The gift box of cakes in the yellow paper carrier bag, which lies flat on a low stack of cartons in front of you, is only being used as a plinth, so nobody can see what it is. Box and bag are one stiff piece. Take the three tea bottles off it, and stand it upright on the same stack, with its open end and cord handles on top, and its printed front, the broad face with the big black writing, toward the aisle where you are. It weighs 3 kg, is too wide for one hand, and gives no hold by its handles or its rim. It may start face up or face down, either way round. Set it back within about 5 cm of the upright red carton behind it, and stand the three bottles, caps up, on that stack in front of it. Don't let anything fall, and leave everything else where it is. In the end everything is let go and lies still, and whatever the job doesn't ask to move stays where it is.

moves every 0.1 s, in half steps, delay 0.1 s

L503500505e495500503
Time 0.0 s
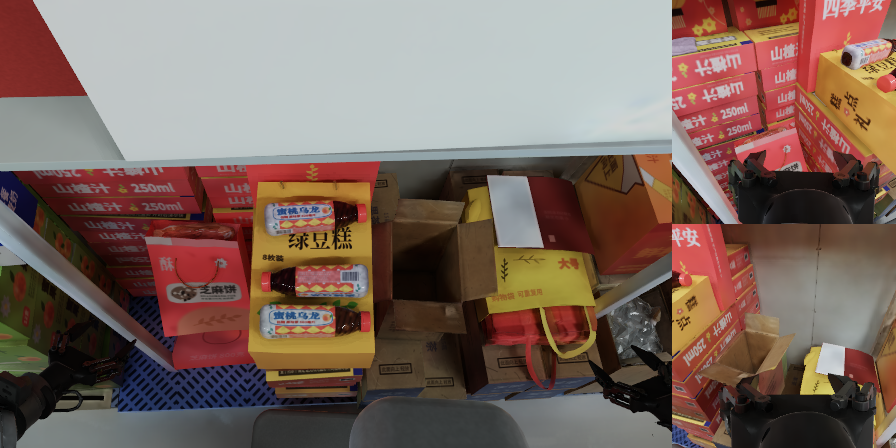C564 R634759313472558577595504532090e620727170 L408760321535559573591498458090e404727184

L512500514500506500500e483500518
L528498528500516498500e466502537
L540498542500522498500e451502557
L549498554500526498500e440500574
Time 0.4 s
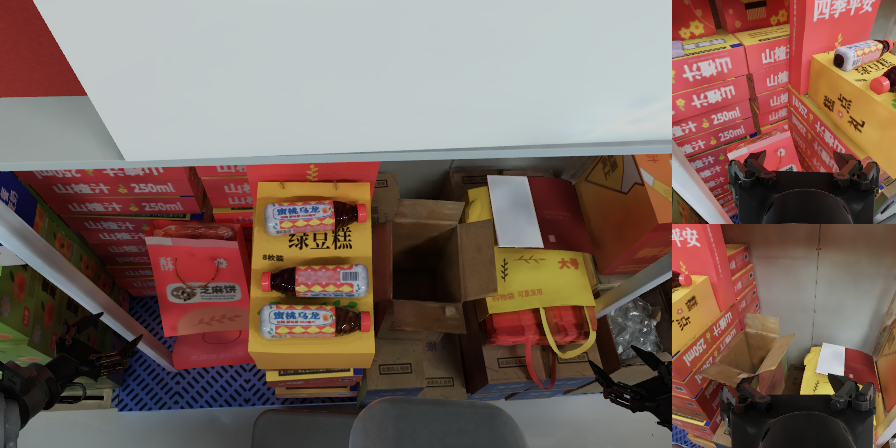C564 R634759313472558577595504532090e620727170 L412759325541559570587498452090e400727189

L562496562498532500500e433494593
L569494565496538501500e431488611
L577490566495540503500e433478625
L581490567497540506500e442468633
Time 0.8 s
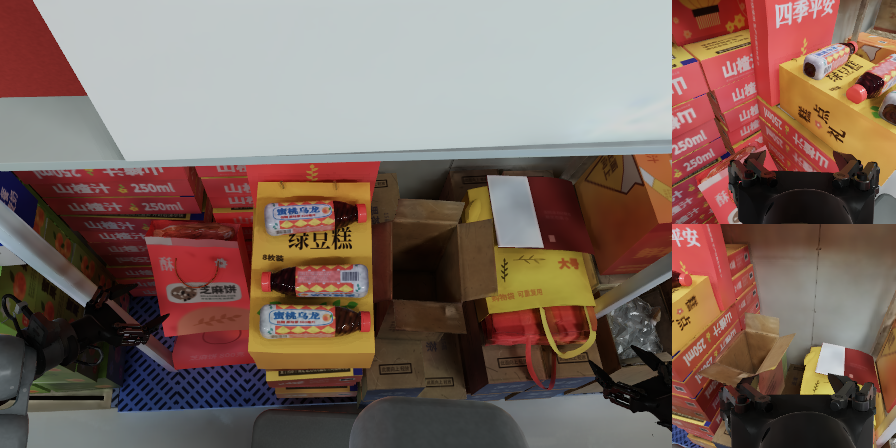C564 R634759313472558577595504532090e620727170 L426758337556560557573497432090e387724209

L586490561495542509500e452458643
L584490557494544515500e463448650
L581486555493542517500e478436650
L576486548493538519500e493426644
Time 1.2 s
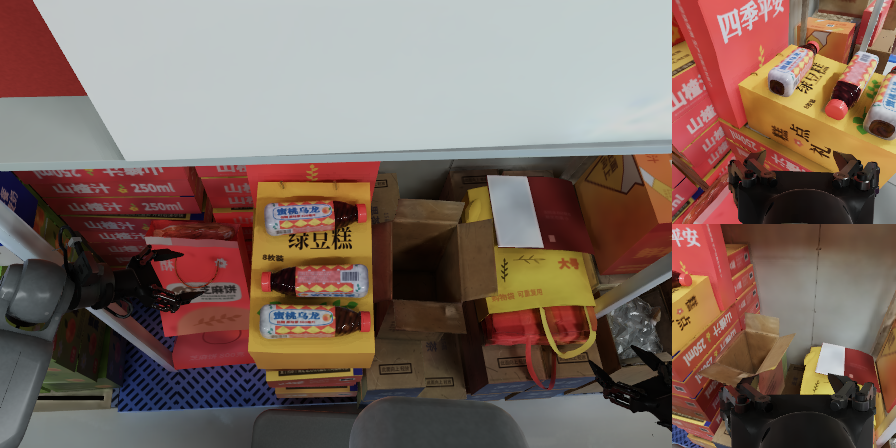C564 R634759313472558577595504532090e620727170 L444756349565567536549499413090e379715237

L571488541492536523500e508422637
L563488538494534525500e521416629
L551484536496530528500e532412614
L542486531496526526500e540418599
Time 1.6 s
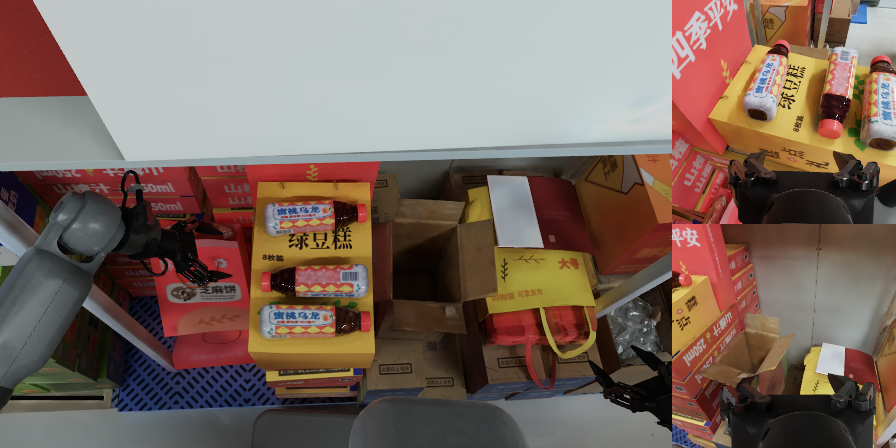C564 R634759313472558577595504532090e620727170 L459753358558580514522500403090e381698266

L537486526496522526500e544424583
L527486522496518524500e543434567
L522486517499514518500e539446550
L512490514500510514500e529460533
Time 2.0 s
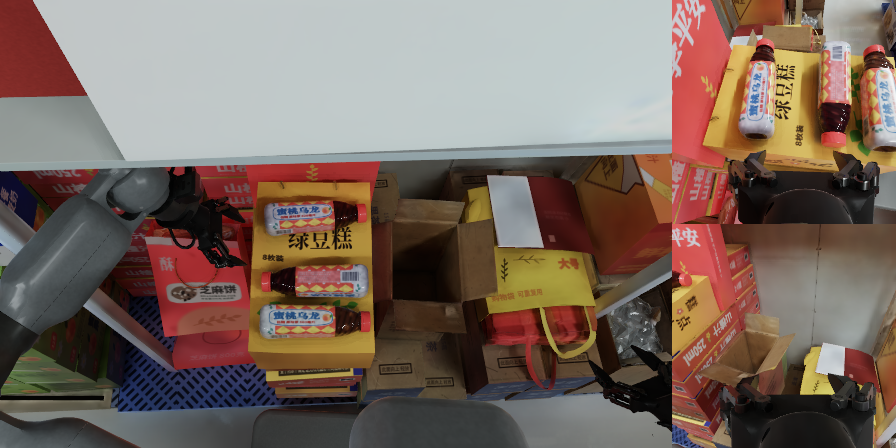C564 R634759313472558577595504532090e620727170 L466750362546589505508501400090e389685281

L505494509499504508500e519476519
L501496506e507490507
hold
hold
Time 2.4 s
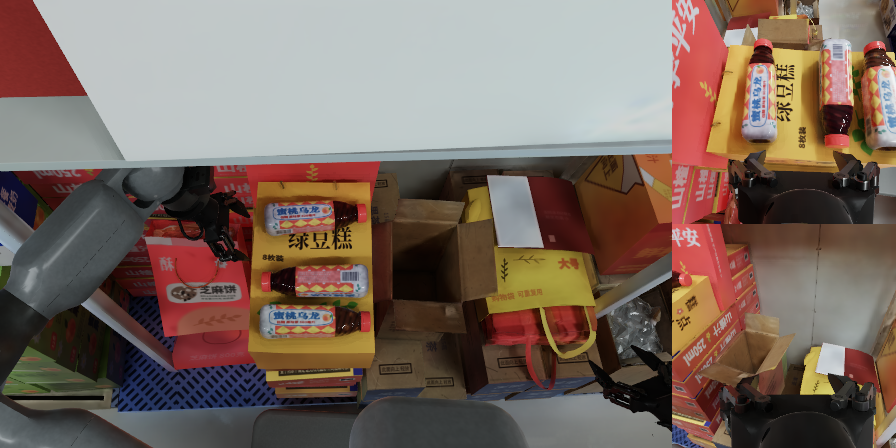C564 R634759313472558577595504532090e620727170 L467749363543590503506501400090e392680285

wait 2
L504500503500500502500e505494507
L513502510497502506500e521480523
L523502522494502513500e544460543
L534502531493500519500e566446560
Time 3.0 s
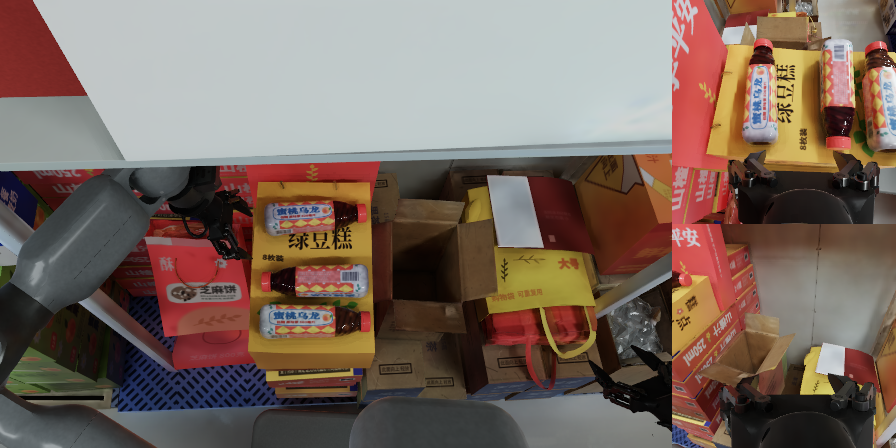C564 R634759313472558577595504532090e620727170 L470750365539592501505499400090e398676289

L545500537492500523500e587436568
L550498544494500525500e607432571
L556496547496500528500e622434565
L560494547500498528500e631440558
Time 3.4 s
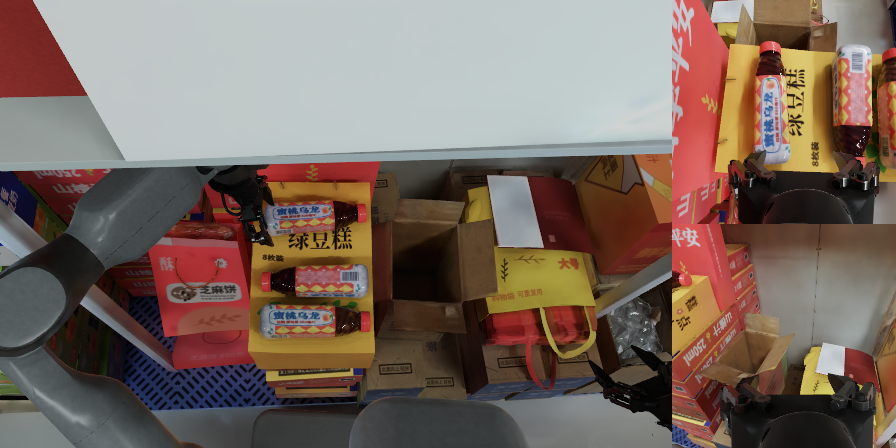C564 R634759313472558577595504532090e620727170 L480749373523597496505495400090e417664302

L562492544502498529500e635448546
L559490541504498527500e627460533
L554490534507500521500e610470522
L545490525506500515500e585480513
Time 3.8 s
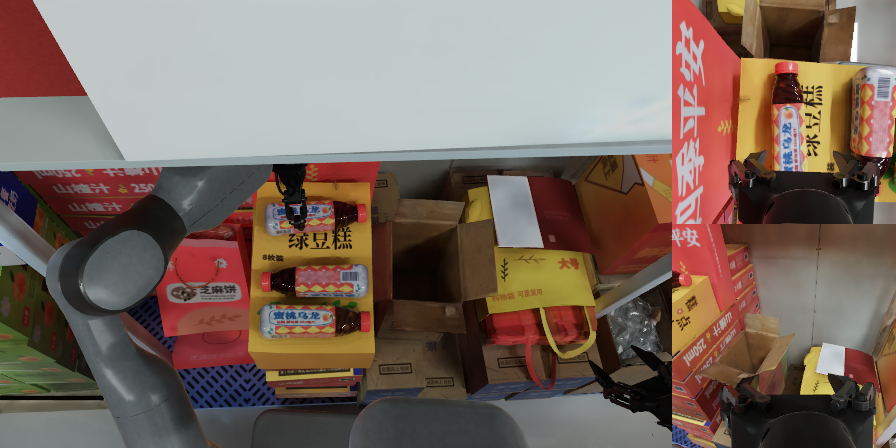C564 R634759313472558577595504532090e620727170 L494748380505600498506498400090e440655310

L524492516504498511500e552490506
L509496507e520496503
hold
hold
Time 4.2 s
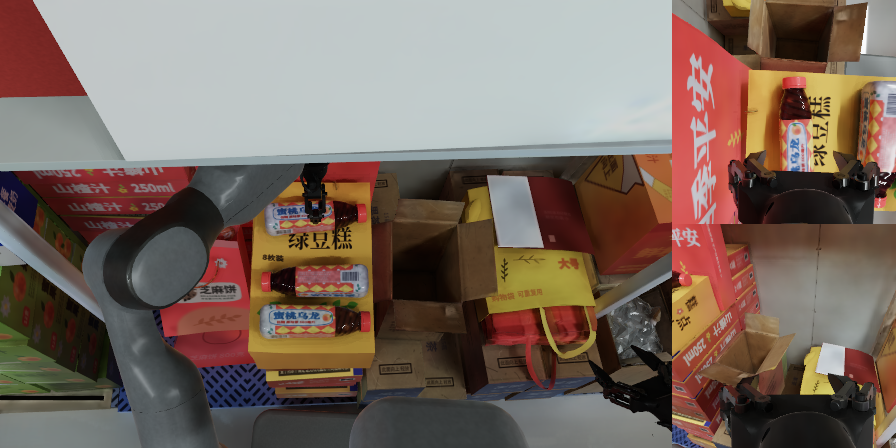C564 R634759313472558577595504532090e620727170 L497747382500600500507500400090e449654311

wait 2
L500526502e501508506
L499578504500496500500e503524519
L498624498498492500500e505538531
L496612489496494501500e506534527
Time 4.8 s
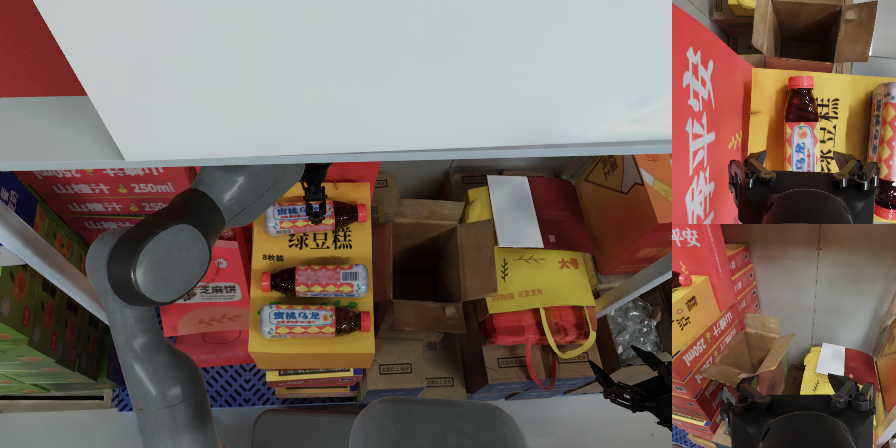C564 R634759313472558577595504532090e620727170 L497755383501600502509501400090e449655312

L496554489e502518512
L501512496
hold
hold
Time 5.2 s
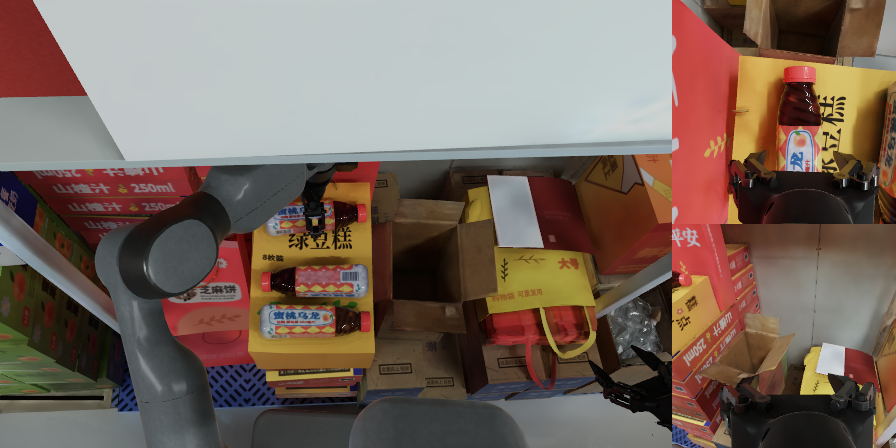C564 R634759313472558577595504532090e620727170 L496766382500600500511500401090e450659315

hold
L500502500500500500460
L500502500500500500460
L500502500500500500460
L500500500500500500460
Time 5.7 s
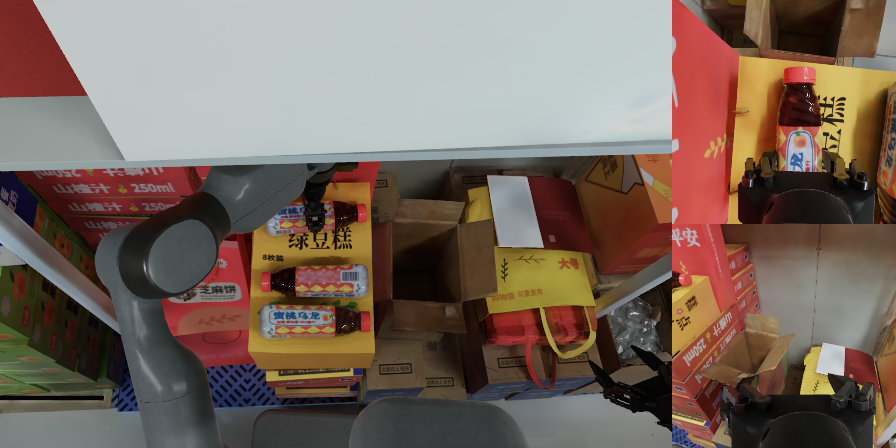C564 R634759313472558577595504532090e620727170 L497766382500600500511500401058e450659315

L500500498498500500460
L500502498498500500460
L500502498500500500460
L500492498
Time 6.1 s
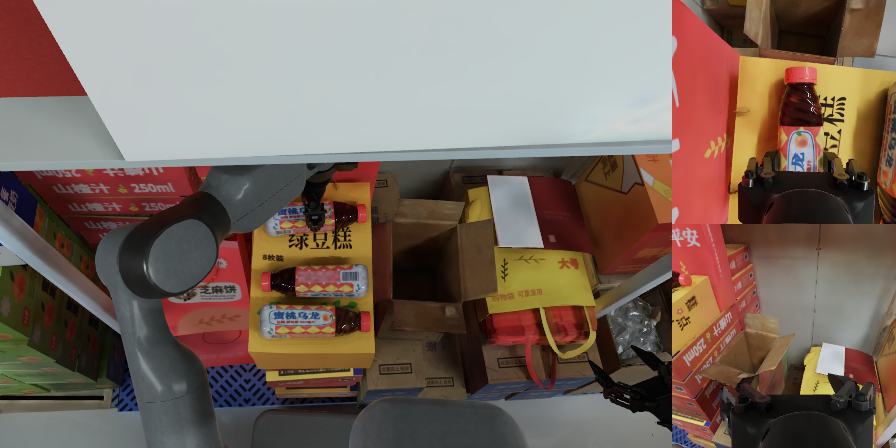C564 R634759313472558577595504532090e620727170 L496766382500600500511500401055e450659315

L500480498
L500470500
L501460508e521470483
L501458510e525468480
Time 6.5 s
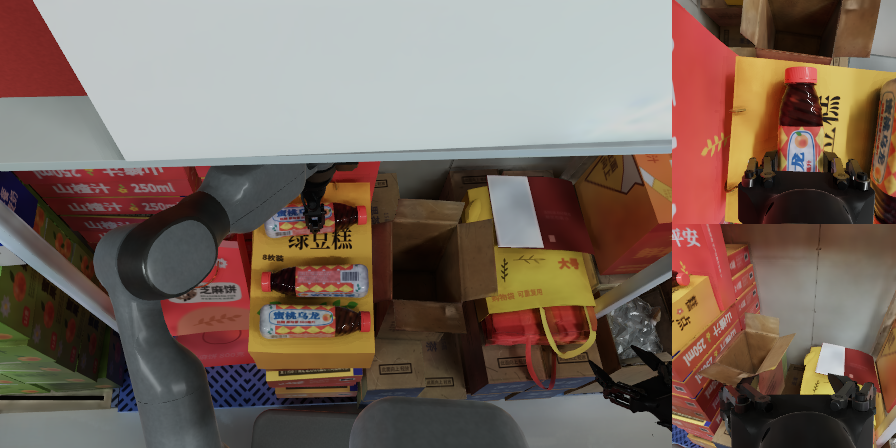C564 R634759313472558577595504532090e620727170 L497764381500600498511498401055e450658315

L499464510
L497478510
L499488508
L501490508
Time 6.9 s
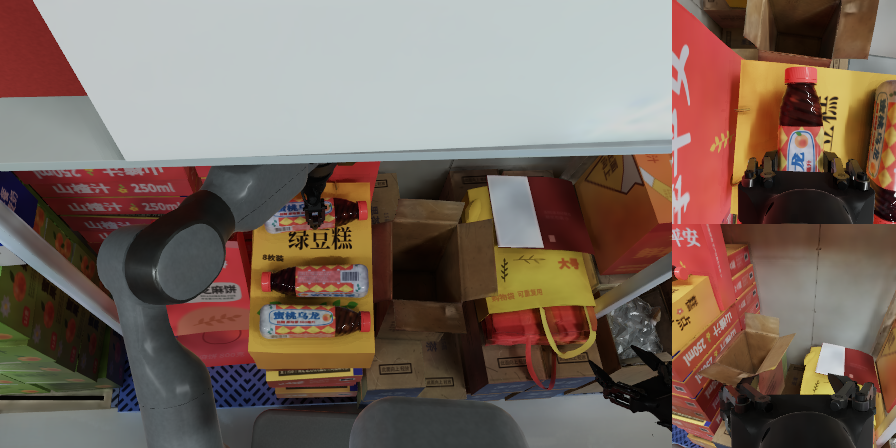C564 R634759313472558577595504532090e620727170 L496760381500600499511499401055e453654313

L501488506
L501490506
L501492506
L499496504
L500496502
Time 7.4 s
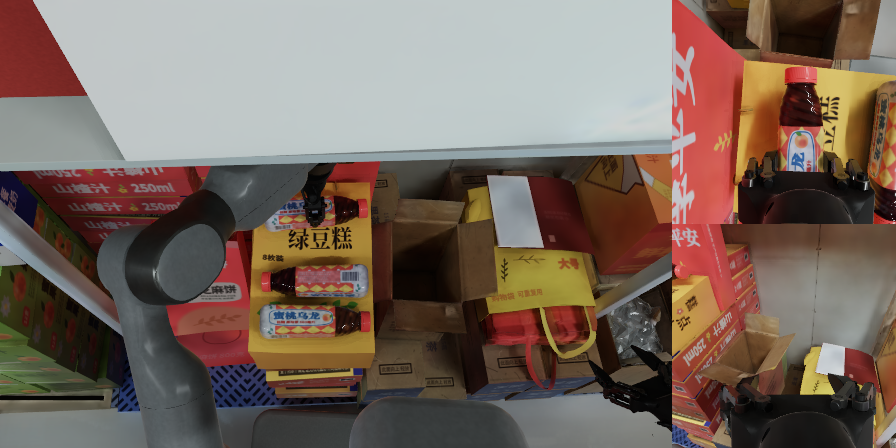C564 R634759313472558577595504532090e620727170 L497759382500600500511500401055e453654312

hold
hold
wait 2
L485498506502498498490e491496495
L444488520509496495490e465482479
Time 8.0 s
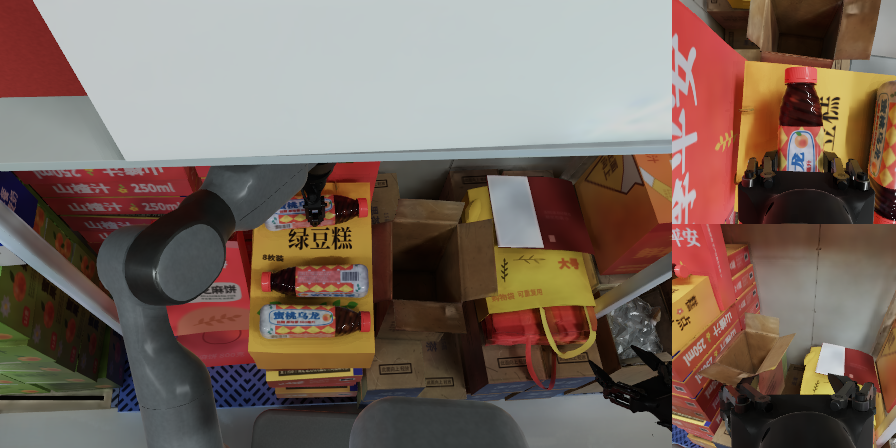C564 R634759313472558577595504532090e620727170 L496758382500600500511500401055e452653311

L387478536520492491490e432466453
L342472541529486482490e402456427
L326470529532480472490e385458406
L329474511536474465490e377470391
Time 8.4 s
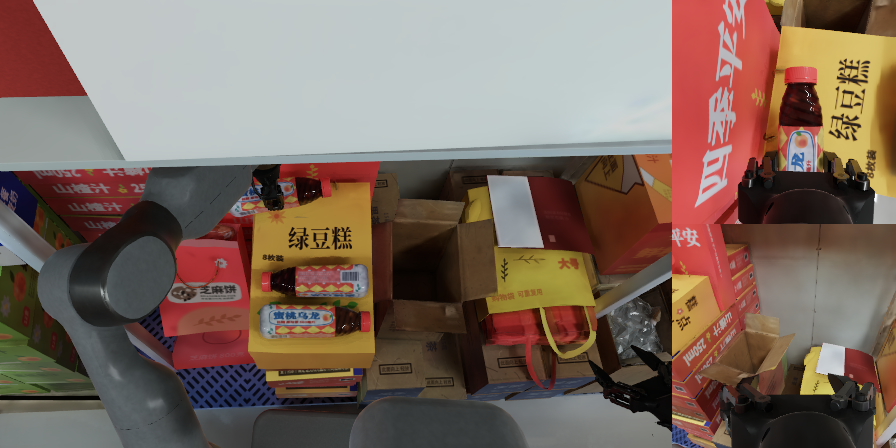C564 R634759313472558577595504532090e620727170 L469752391513597520520517404055e435647298

L351478498539470457490e376486380
L381482484538468449490e382504381
L410486478536466447490e397518390
L436488478531466452490e415528406
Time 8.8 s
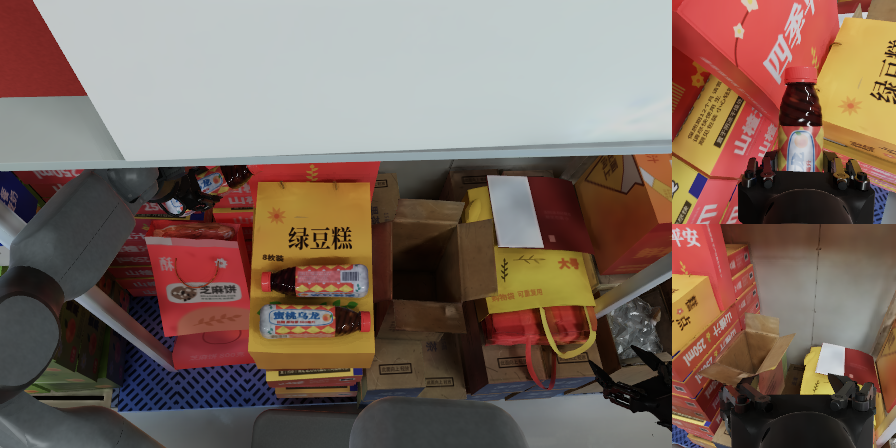C564 R634759313472558577595504532090e620727170 L443747391535578552550531419055e413646277

L463492480524472461490e438528428
L484494487516484474490e464520458
L499498494506494489490e486508484
L504498499
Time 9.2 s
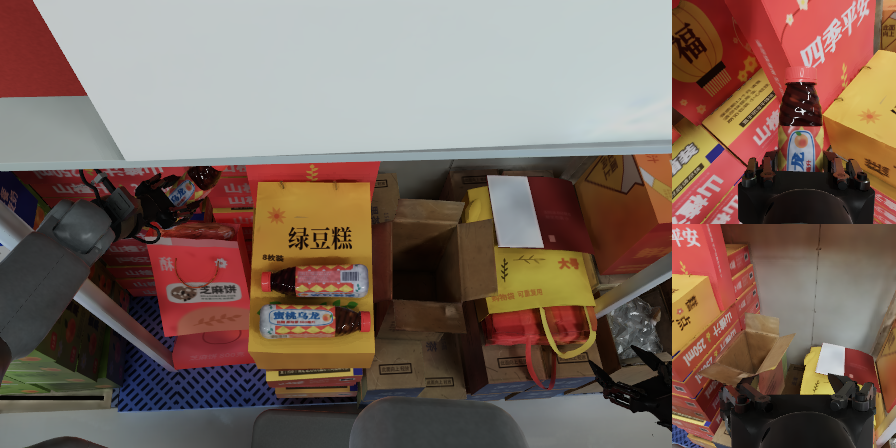C564 R634759313472558577595504532090e620727170 L438747388541564565565529430055e403650266

L504496503
L504496503
L504496503
L504496503
L504496503
hold
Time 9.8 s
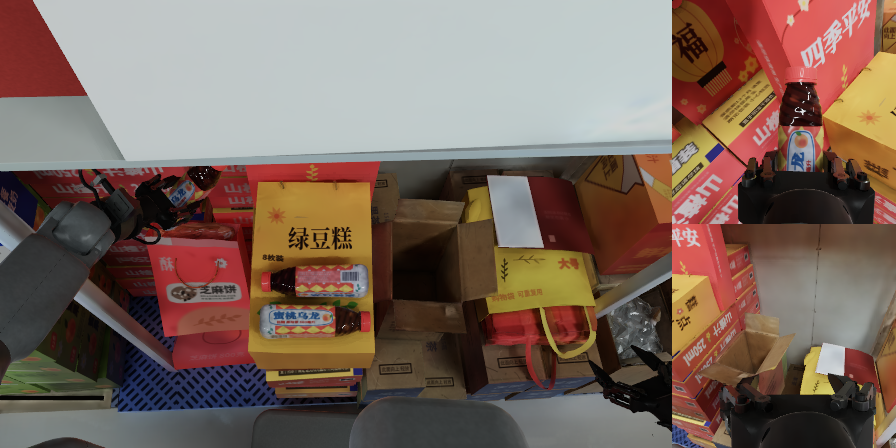C564 R634759313472558577595504532090e620727170 L438747388541564565566529430055e403650266

hold
hold
L500494514504498499490e499504506
L498480554513492492490e496514524
L492464606525482483490e495528548
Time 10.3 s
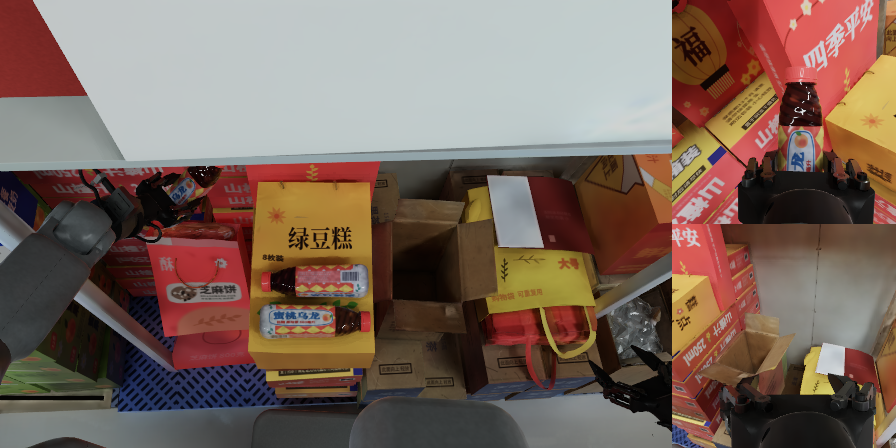C564 R634759313472558577595504532090e620727170 L439745391541561568567530432055e403651267

L474450646535470479490e492542568
L451438667543460472490e492554578
L419438666543452466490e490568579
L381448650542442464490e489578575
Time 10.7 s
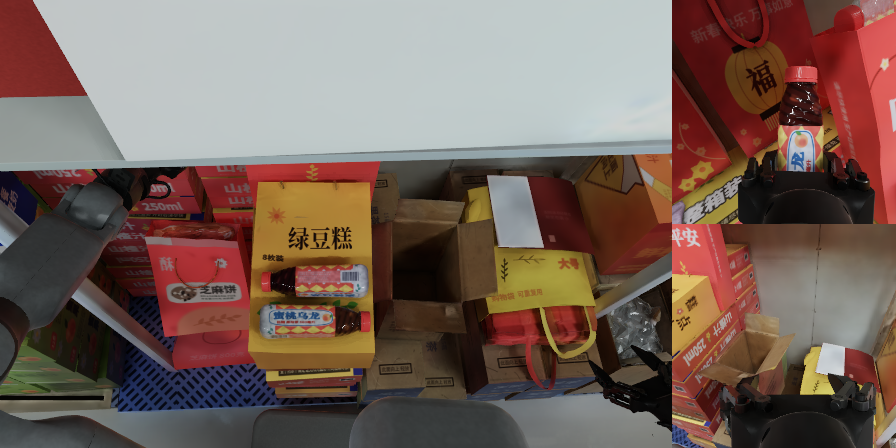C564 R634759313472558577595504532090e620727170 L432733420531533589586530459055e401659279

L349466619538436463490e490582567
L334488582532438464490e492578555
L335506546525442469490e492572541
L362516520518454476490e494558529
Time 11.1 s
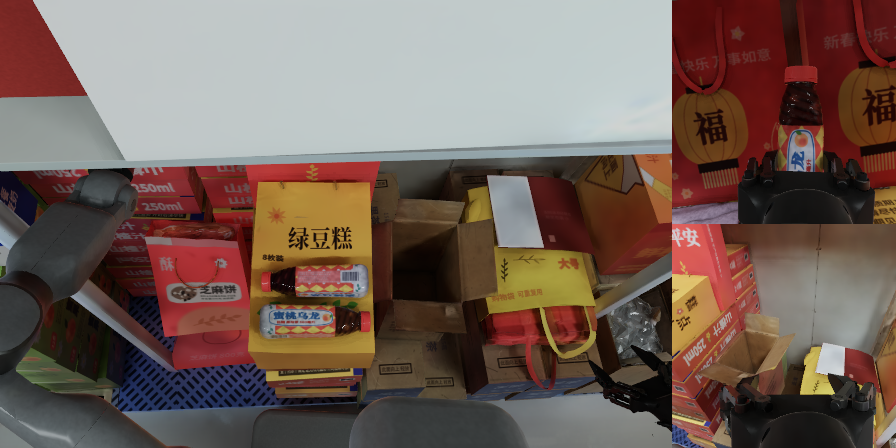C564 R634759313472558577595504532090e620727170 L402727442492505600599510507055e399674291

L416514508510472485490e497536518
L467506503505490497490e499516508
L495498503
hold
